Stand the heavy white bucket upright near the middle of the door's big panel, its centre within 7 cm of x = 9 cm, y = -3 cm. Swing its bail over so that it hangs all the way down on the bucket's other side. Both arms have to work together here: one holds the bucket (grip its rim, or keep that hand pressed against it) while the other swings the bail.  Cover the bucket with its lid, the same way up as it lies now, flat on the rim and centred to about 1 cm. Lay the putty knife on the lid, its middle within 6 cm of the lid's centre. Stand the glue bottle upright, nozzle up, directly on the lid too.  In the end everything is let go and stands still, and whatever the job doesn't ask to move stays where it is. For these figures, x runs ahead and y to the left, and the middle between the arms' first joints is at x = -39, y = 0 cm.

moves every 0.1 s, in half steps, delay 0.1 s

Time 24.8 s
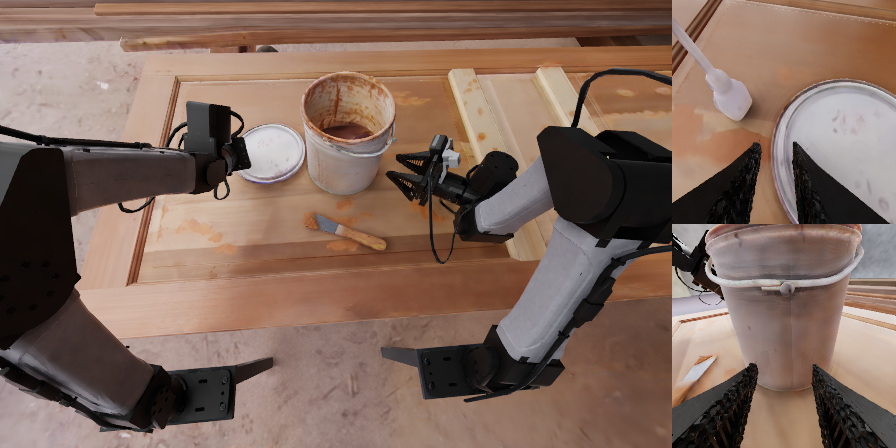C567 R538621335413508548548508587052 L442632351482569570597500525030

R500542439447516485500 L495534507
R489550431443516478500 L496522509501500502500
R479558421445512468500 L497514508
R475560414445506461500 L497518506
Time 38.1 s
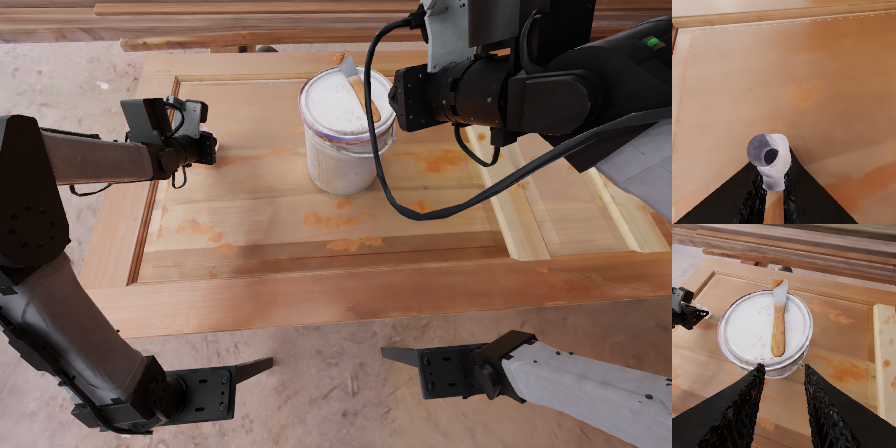C567 R529569327475564573594500533039 L428635363512564576599499484013

R514498454 L511452483490502498490
R510502468 L520424483490502498490
R507498474 L556386482493508499490
R506496477 L592352486497514499490
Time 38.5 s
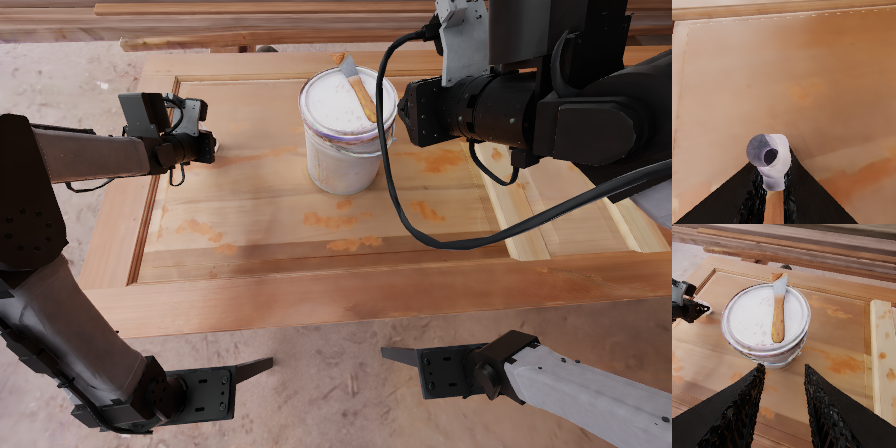C567 R531569323475564572595499533039 L429633362513567573599498485013

R506496477 L617332481500516500490
R505496479 L620330471499516498490
R504496486 L611342457497512499490
R503500494 L602348449496510500490
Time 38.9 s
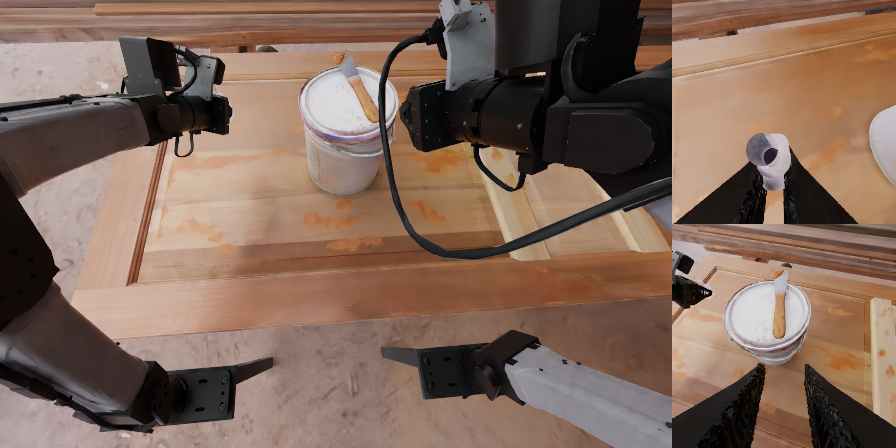C567 R531569320475565572594500533039 L447609364520564574597499475013

R502502499 L604354445496512500490
L610354442496514500490
L623362437500516500490
L633372435503520501490
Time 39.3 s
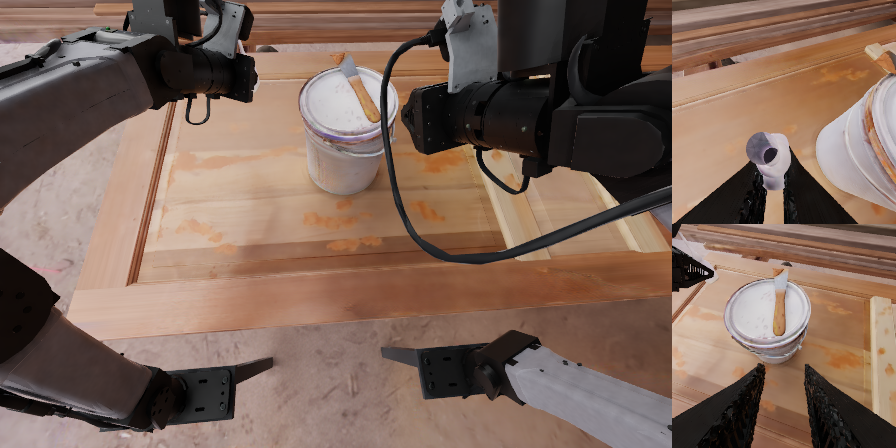C567 R532569319475565572594500533039 L467587361527562574594499466013

L643400429503524501490
L645418432504528500490
L621460443500524500490
L596496454495520503490
